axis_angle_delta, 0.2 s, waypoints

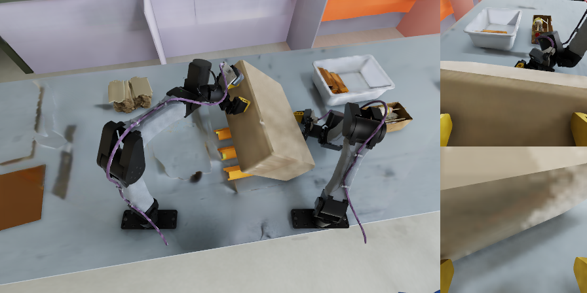R 401 -255 42, 38 92 -7, 92 -38 -3, 93. L 373 -27 273, 31 -89 -35, -94 -34 2, 90. Camera -189 40 879, 50 1 -87, 0 -100 -1

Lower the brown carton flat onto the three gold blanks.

right position: 0.6 -0.4 -0.6; rotation: -0.40 -0.32 -0.86 1.3; gripper: 9.3
left position: 0.0 -0.5 -3.0; rotation: 0.70 0.68 -0.21 3.3; gripper: 9.0
